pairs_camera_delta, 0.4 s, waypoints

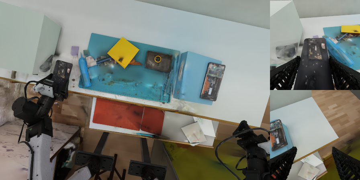R 466 160 642, 39 -60 70, 79 61 9, 93. L -341 -50 725, 26 -87 43, 95 32 7, 75. Camera 806, 1 12 -99

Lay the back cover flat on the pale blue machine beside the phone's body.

R: position x=+0 y=+0 z=+0 grip=+1 | L: position x=+11 y=+2 z=-43 rotation rx=+1.7 ry=-0.5 rz=+0.0 grip=-4
